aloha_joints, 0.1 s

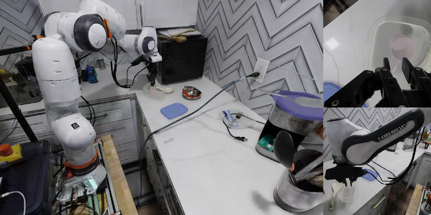R joints 20 7 16 -112 -5 120 80, 485 338 102, 1 -1 -100, 67 74 0, 25. Camera 114 -558 577, 36 74 -57, 90 -44 -1
[0.354, 0.122, 0.274, -1.954, -0.081, 2.097, 1.393, 0.29]

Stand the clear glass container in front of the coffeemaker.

[0.347, 0.045, 0.261, -2.016, -0.033, 2.082, 1.446, 0.36]
